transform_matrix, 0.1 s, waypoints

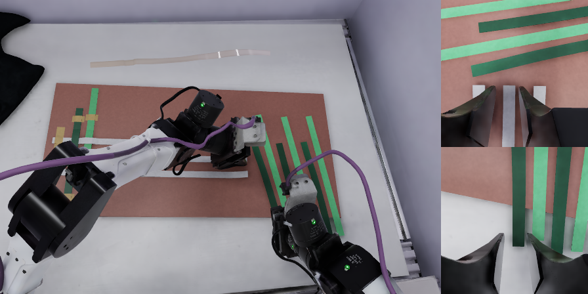R 168 -230 37, 58 11 -81, 18 -98 0, 27. L 343 -158 33, -1 -86 -51, -100 1 1, 32. Camera 18 -1 847, 39 -12 -91, -4 -99 11
right matrix: 0.792 0.178 0.584 0.168 0.142 -0.984 0.107 -0.230 0.593 -0.002 -0.805 0.037; gripper: 0.027
left matrix: -0.002 -1.000 -0.015 0.343 -0.508 0.014 -0.861 -0.158 0.861 0.006 -0.508 0.033; gripper: 0.032

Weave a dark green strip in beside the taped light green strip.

right matrix: 0.789 0.176 0.589 0.166 0.141 -0.984 0.106 -0.231 0.598 0.000 -0.801 0.019; gripper: 0.026
left matrix: 0.006 -1.000 -0.019 0.341 -0.509 0.013 -0.861 -0.157 0.861 0.015 -0.509 0.030; gripper: 0.006
